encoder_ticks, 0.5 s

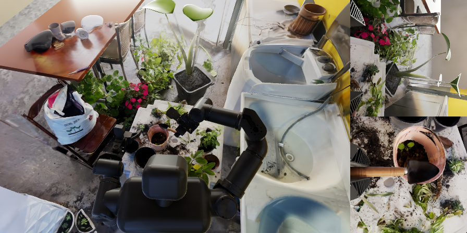R joints 58 -145 -69 -105 -129 61 -21, 431 -58 228, 21 23 -95, 81 -58 3, 15. L joints 1 9 9 -156 16 77 -4, 476 221 258, 94 -16 -29, -17 -99 0, 94. Camera -151 -20 1257, 57 -2 -82, 1 -100 3
2712,395,1261,848,575,2740,1813,15,2065,2145,2148,269,2227,2927,2007,94

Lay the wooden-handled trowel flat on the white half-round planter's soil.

2762,655,1224,707,721,2752,1888,0,2065,2145,2148,269,2227,2927,2007,94
